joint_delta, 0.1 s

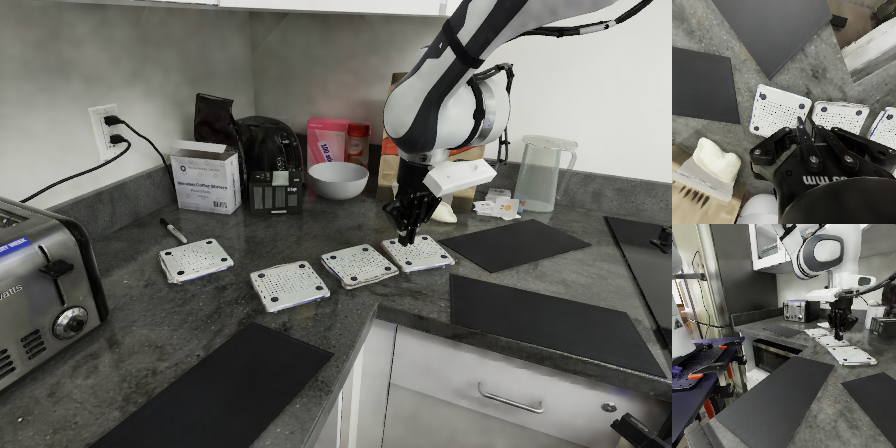R joints -10 33 9 -112 -8 149 -13, 633 -4 71, 6 1 -100, -27 96 -1, 12. Camera 42 357 447, 84 -30 -46, -33 -95 3

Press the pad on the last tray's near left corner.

R511424515475518507556541
